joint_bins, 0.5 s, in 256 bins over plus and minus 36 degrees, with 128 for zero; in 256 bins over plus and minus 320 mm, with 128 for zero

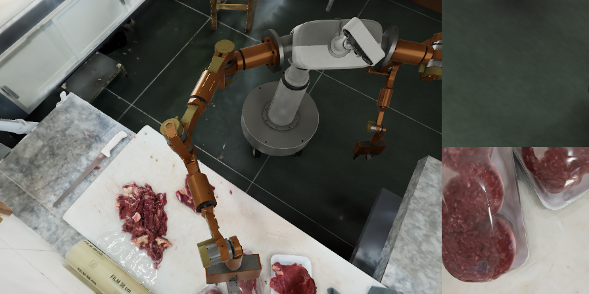R joints 49 50 16 -41 72 90 13, 1007 -429 162, 32 -2 -95, 7 -100 4, 84. L joints 73 98 -94 -82 9 44 -16, 376 462 -520, 23 -1 -97, 0 -100 1, 84. Base. Head -47 40. Camera 947 -459 1141, -38 1 -93, 4 100 0

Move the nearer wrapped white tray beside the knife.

113 159 154 173 111 124 114 255 128 128 128 128 128 128 128 255 128 128 128 128 128
